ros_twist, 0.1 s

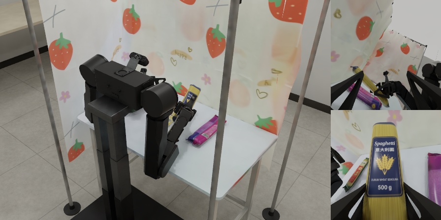R 398 -47 128, 74 54 -40, 36 -82 -44, 65. L 397 146 252, 30 -76 57, -88 2 48, 99. Camera -909 -1002 1225, 63 53 -56, 64 -76 0

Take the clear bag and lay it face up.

right_twist: {linear: {x: -0.013, y: -0.017, z: -0.086}, angular: {x: -0.72, y: 0.47, z: -0.34}}
right_gripper: {position: 0.024}
left_twist: {linear: {x: -0.003, y: 0.005, z: -0.001}, angular: {x: 0.00, y: 0.00, z: 0.00}}
left_gripper: {position: 0.100}
